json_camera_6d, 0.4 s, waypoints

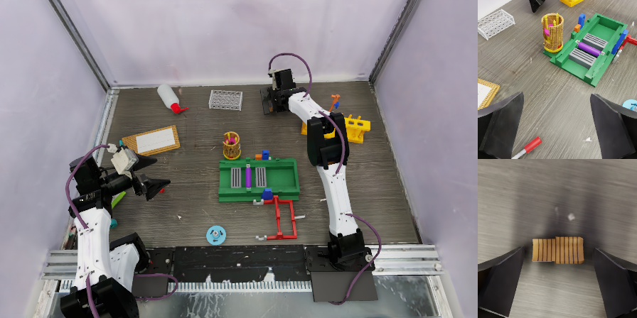R 156 -213 1189, -11 -19 98, 97 -21 7, 83. L -234 33 850, 80 -42 42, 58 70 -42, 81. Camera 950, -3 -50 -87
{"right": {"position": [0.156, -0.213, 1.189], "rotation": [-0.196, -0.958, -0.210, 0.974, -0.214, 0.071], "gripper": 0.083}, "left": {"position": [-0.234, 0.033, 0.850], "rotation": [0.115, -0.580, -0.807, 0.583, 0.697, -0.418], "gripper": 0.081}}

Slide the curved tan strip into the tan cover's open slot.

{"right": {"position": [0.156, -0.214, 1.192], "rotation": [-0.201, -0.956, -0.216, 0.973, -0.220, 0.071], "gripper": 0.083}, "left": {"position": [-0.234, 0.034, 0.851], "rotation": [0.116, -0.578, -0.807, 0.588, 0.695, -0.413], "gripper": 0.081}}
